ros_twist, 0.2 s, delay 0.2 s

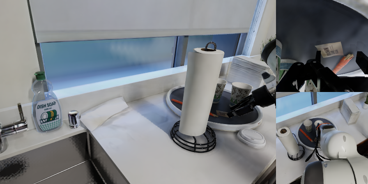R 592 -93 46, 57 35 -75, -52 85 0, 62. Camera 140 548 416, 84 -36 -41, -38 -92 5

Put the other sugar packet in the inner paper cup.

twist: {linear: {x: 0.003, y: 0.002, z: 0.002}, angular: {x: 0.00, y: -0.02, z: 0.00}}
gripper: {position: 0.062}
